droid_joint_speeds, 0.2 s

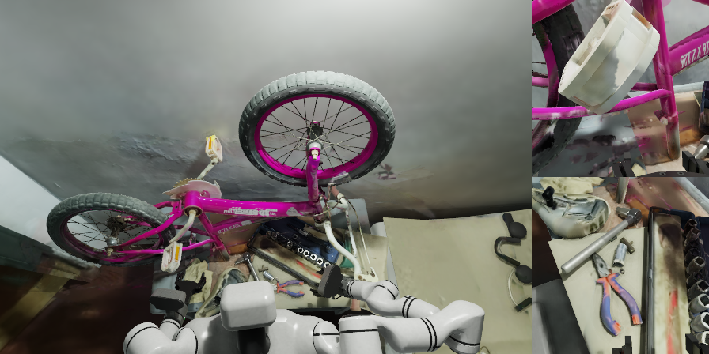R joints -1 58 -145 -117 -125 -20 156, 199 -211 106, 28 43 -86, 90 -43 8, 62. L joints 58 -98 126 126 153 12 -161, 231 220 165, 79 -14 -60, -19 -98 -1, 62. Camera -19 -33 1398, 45 -1 -89, -5 -100 -1

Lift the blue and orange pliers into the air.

[1.30, -0.06, -0.83, 0.37, 1.06, -0.23, -0.84, 0.00, 0.00, 0.00, 0.00, 0.00, 0.00, 0.00, 0.00, 0.00]
